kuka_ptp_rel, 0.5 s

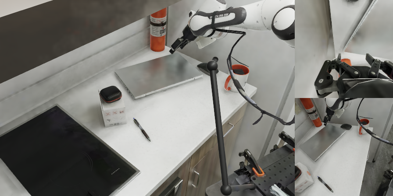R joints -27 68 35 -64 -14 148 -27, 862 -29 48, 42 30 -86, -36 92 14, 83. Camera -166 723 812, 66 -38 -65, -50 -87 0

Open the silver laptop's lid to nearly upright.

PTP_REL {A1 0.28, A2 2.00, A3 0.39, A4 1.53, A5 0.08, A6 0.42, A7 -0.94}
